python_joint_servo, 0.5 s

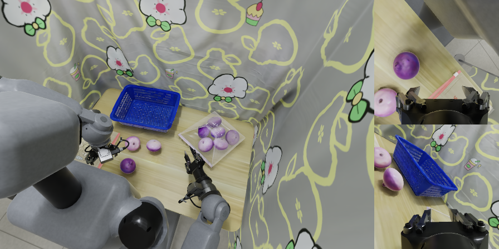R joints -106 67 69 133 2 15 -50, 346 -223 125, 76 59 -26, 59 -46 66, 35. L joints 82 77 -81 -136 -71 27 57, 174 116 147, -8 27 -96, -73 64 24, 87. Camera -10 -332 942, 51 16 -85, 31 -95 0
right.servo_j([-1.844, 1.174, 1.201, 2.320, 0.029, 0.263, -0.876])
right.gripper.move(0.035)
left.servo_j([1.428, 1.336, -1.413, -2.376, -1.237, 0.470, 0.992])
left.gripper.move(0.087)

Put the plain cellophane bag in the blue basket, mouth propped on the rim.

right.servo_j([-1.796, 1.144, 1.107, 2.325, -0.174, 0.239, -0.844])
right.gripper.move(0.030)
left.servo_j([1.417, 1.344, -1.405, -2.377, -1.241, 0.461, 0.990])
left.gripper.move(0.088)
